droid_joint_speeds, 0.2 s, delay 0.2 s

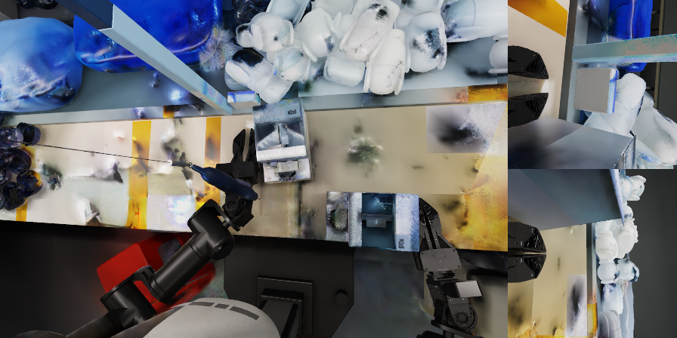R joints 40 -32 -1 -77 -41 -43 24, 281 -417 27, 96 17 -22, 16 -98 -7, 0. L joints -1 10 -42 -88 24 2 44, 476 40 18, 92 3 -39, 6 -100 5, 18. Camera 309 -210 849, 7 27 -96, 2 -96 -27

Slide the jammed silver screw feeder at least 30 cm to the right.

[0.00, 0.00, 0.00, 0.00, 0.00, 0.00, 0.00, 1.00, -0.05, -0.02, -0.03, 0.13, 0.00, -0.11, -0.17, 0.80]
